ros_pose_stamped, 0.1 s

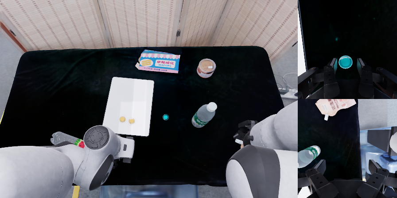R 327 -254 302, -3 0 -100, -100 2 3, 85. L 328 148 23, -1 -1 -100, -100 1 1, 41. Camera 240 -6 857, 39 4 -92, 8 -100 -1
right_pose: {position: {x: 0.3269, y: -0.2538, z: 0.3025}, orientation: {x: 0.700, y: -0.714, z: -0.010, w: 0.014}}
right_gripper: {position: 0.0849}
left_pose: {position: {x: 0.3280, y: 0.1480, z: 0.0233}, orientation: {x: 0.703, y: -0.711, z: 0.000, w: 0.008}}
left_gripper: {position: 0.0413}

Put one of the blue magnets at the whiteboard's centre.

left_pose: {position: {x: 0.3321, y: 0.1464, z: 0.0180}, orientation: {x: 0.700, y: -0.714, z: 0.001, w: 0.002}}
left_gripper: {position: 0.0415}
